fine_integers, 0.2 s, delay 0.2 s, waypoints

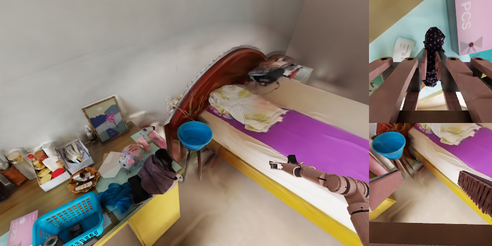R 577 -459 143, 73 0 -68, 0 -100 0, 81. L 225 758 119, 1 1 -100, 25 -97 -1, 12. Base. Camera 58 -1 869, 75 0 -66, -1 -100 -1
57720,-45947,14277,-28789,56,-12520,8140,22456,75790,11873,-31100,-3910,-168,1154,0,0,0

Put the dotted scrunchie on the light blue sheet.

57769,-45912,14373,-28806,44,-12517,8140,22366,75788,5785,-31188,-4461,-96,0,0,0,0
